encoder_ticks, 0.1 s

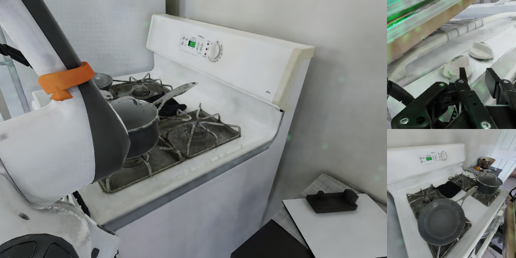R joints -23 -3 -47 -169 34 121 -77, 153 -86 28, 26 72 -65, 25 59 76, 31. Camera 65 -472 437, 68 51 -52, 62 -78 5
1791,2009,1518,124,2436,3422,1170,31

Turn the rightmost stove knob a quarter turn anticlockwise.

1750,1947,1505,143,2355,3369,1239,72
